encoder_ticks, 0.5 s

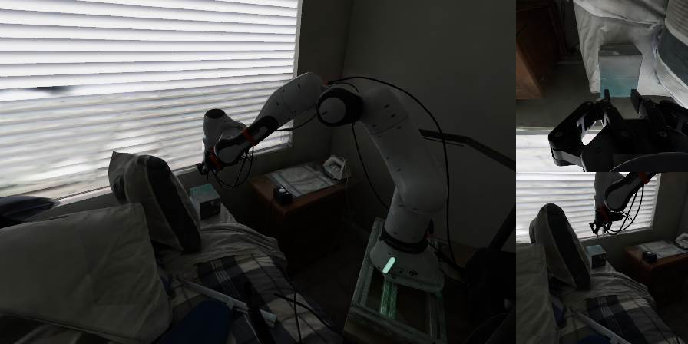R joints 3 39 3 -86 -22 142 49, 786 39 266, 32 -16 -93, 47 88 1, 38. Camera 98 761 816, 45 -75 -48, -86 -51 0
2077,2496,2082,1066,1798,3662,2608,38

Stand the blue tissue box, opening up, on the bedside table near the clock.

2100,2583,2056,1169,1777,3670,2635,38
